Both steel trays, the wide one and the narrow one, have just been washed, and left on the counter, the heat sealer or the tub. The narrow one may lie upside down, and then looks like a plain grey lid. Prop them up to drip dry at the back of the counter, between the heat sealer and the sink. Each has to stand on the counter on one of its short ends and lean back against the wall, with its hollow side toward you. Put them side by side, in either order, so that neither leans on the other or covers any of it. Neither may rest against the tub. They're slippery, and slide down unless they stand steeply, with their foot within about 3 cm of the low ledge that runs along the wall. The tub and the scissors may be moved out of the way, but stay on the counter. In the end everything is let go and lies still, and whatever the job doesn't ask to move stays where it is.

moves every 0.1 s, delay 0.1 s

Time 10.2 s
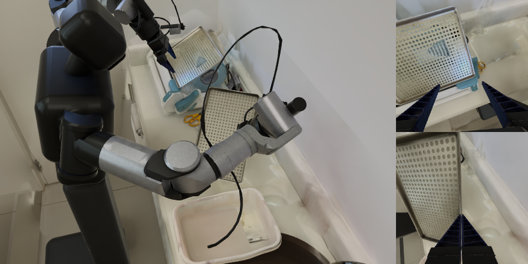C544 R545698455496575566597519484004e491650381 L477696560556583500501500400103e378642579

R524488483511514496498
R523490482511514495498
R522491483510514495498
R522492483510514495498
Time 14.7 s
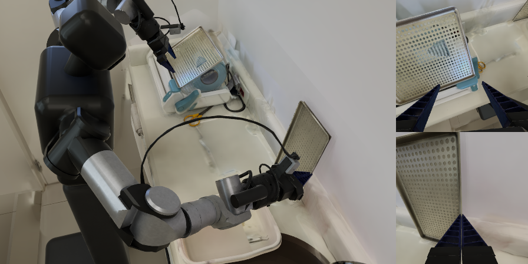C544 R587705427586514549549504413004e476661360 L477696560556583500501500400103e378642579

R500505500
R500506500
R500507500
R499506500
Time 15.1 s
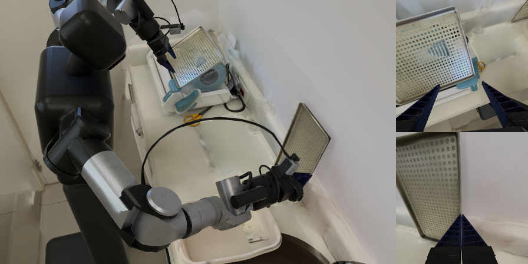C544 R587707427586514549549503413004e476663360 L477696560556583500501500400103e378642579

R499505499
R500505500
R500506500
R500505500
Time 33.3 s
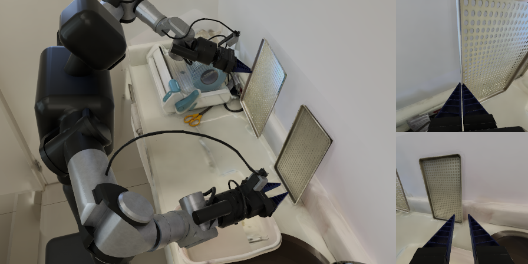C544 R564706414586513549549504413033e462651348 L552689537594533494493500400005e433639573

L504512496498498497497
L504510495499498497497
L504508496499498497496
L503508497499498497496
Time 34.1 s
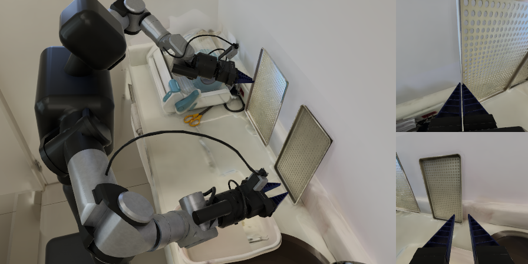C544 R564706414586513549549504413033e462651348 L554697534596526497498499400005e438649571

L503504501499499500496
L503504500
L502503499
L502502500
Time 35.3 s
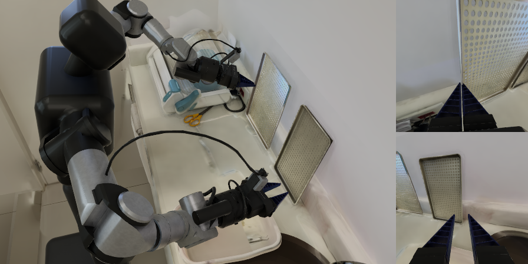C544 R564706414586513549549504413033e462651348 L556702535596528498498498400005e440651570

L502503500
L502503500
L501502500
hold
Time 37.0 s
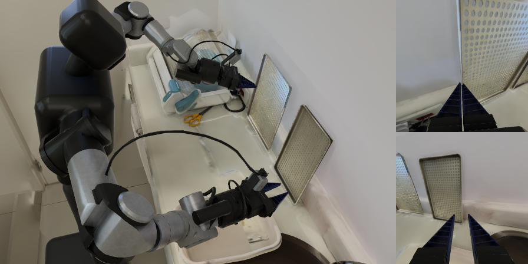C544 R564706414586513549549504413033e462651348 L557703535596528497498497400005e440652570

L502504501
L501504501
L501505501
L501505501
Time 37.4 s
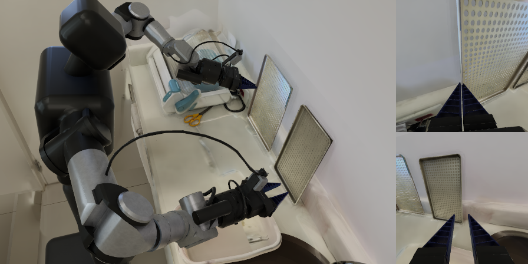C544 R564706414586513549549504413033e462651348 L558705535596529497498497400005e441653569

L501505501499500501496
L501505501
L501505501
L500505500
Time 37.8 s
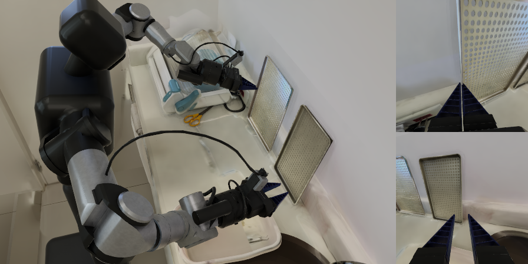C544 R564706414586513549549504413033e462651348 L559706535596529497498496400005e441654569

L500505500
L500505501
L499505501
L499505501
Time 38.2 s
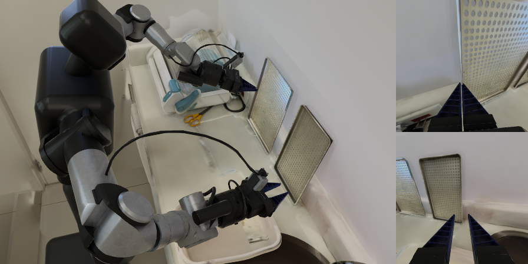C544 R564706414586513549549504413033e462651348 L559708535596529497498496400005e441655569

L500505501
L500505501
L500505501
L500500500
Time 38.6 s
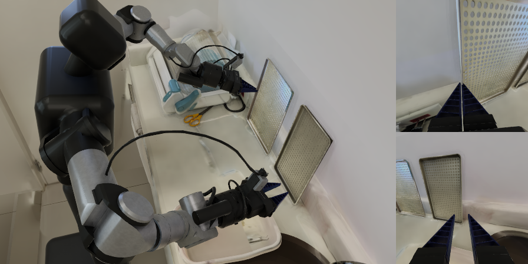C544 R564706414586513549549504413033e462651348 L559708535596529497498496400005e442656569

hold
hold
L500502501
hold
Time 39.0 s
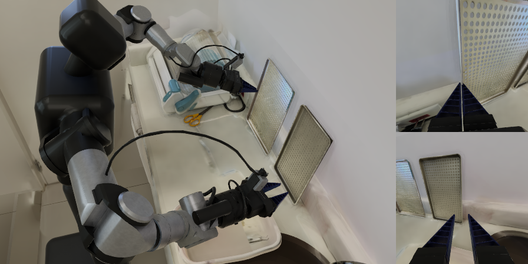C544 R564706414586513549549504413033e462651348 L559708535596529497498495400005e441656569

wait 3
L498500500500500499530
L497500500500500499530
L491500501499500501521
L487497502
L486496501
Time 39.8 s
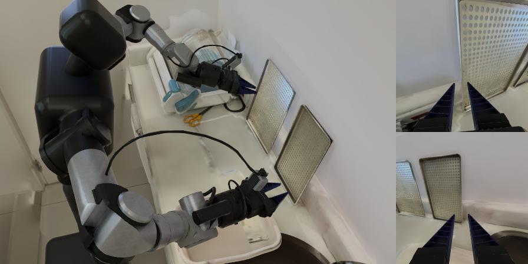C544 R564706414586513549549504413033e462651348 L556707535596529497499495400033e440655570

L486497499
L486498500
L486499501
L486499501
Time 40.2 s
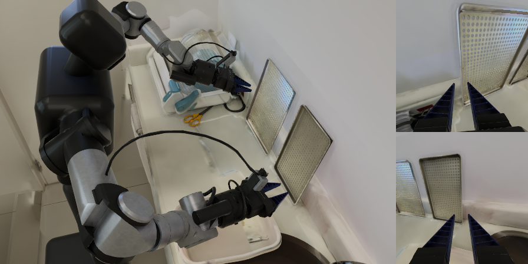C544 R564706414586513549549504413033e462651348 L551705535596529497498495400033e436653572

L486499501
L487499500
L488499501
L489499501
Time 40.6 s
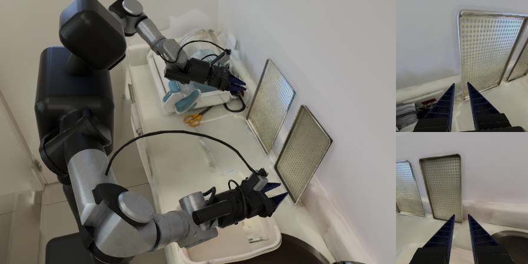C544 R564706414586513549549504413033e462651348 L546704535596529497498495400033e433651574

L491500501
L492501500
L492501501
L492500501
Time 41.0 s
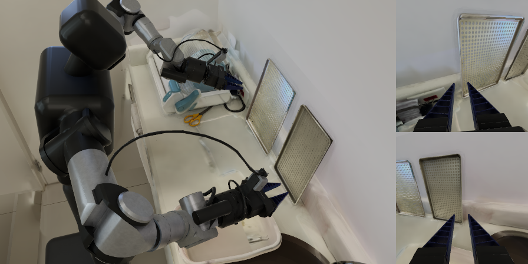C544 R564706414586513549549504413033e462651348 L543703535596529497498495400033e431650576

L493500501
L494501500
L494501501
L494501501
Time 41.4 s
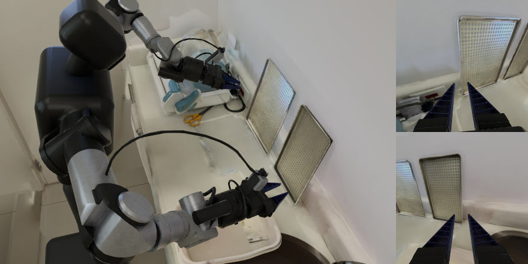C544 R564706414586513549549504413033e462651348 L541702535596529497498495400033e429649576

L495501501
L495501501
L495501501
L495501501
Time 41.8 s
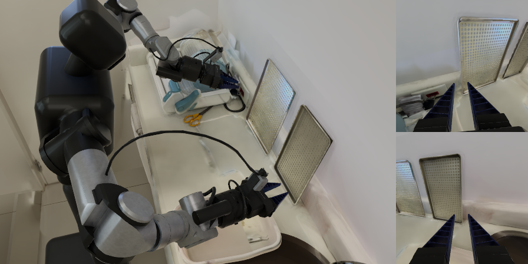C544 R564706414586513549549504413033e462651348 L539702535596529497498495400033e428649577

L495501501
L495501501
L495502501
L495502501
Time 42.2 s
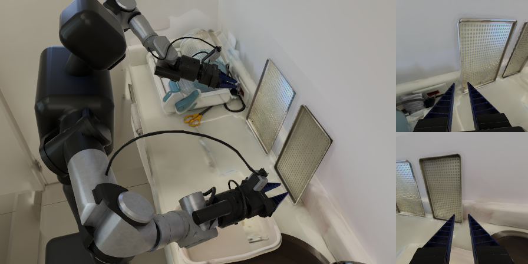C544 R564706414586513549549504413033e462651348 L538701535596529497498495400033e427648577

L495501501
L495501501
L497501501
L498502501
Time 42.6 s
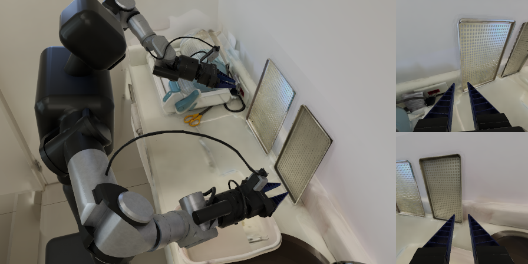C544 R564706414586513549549504413033e462651348 L537701535596529497498495400033e426648578

L499502501
L499502501
L499502501
L499502501
L499502501
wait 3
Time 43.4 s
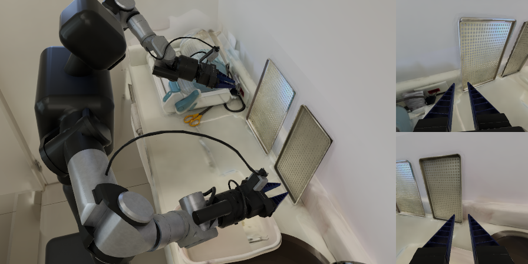C544 R564706414586513549549504413033e462651348 L536702536596529497498495400033e426648578

hold
hold
hold
hold
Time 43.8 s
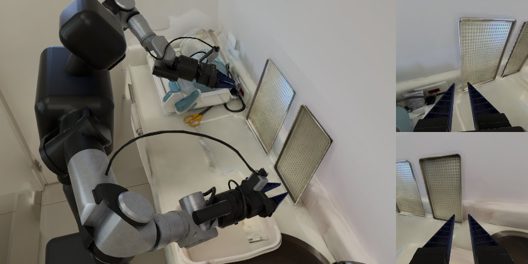C544 R564706414586513549549504413033e462651348 L536702536596529497498495400033e426648578

hold
hold
hold
hold
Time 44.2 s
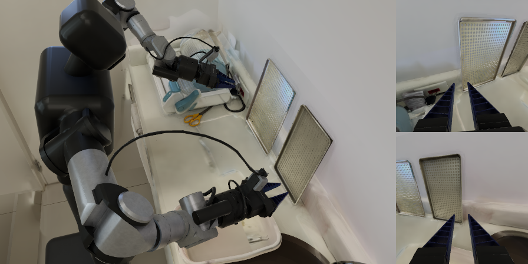C544 R564706414586513549549504413033e462651348 L536702536596529497498495400033e426648578

hold
hold
hold
hold
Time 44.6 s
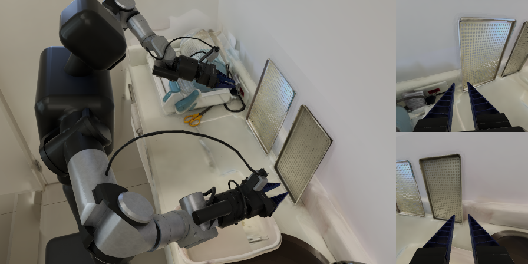C544 R564706414586513549549504413033e462651348 L536702536596529497498495400033e426648578

done
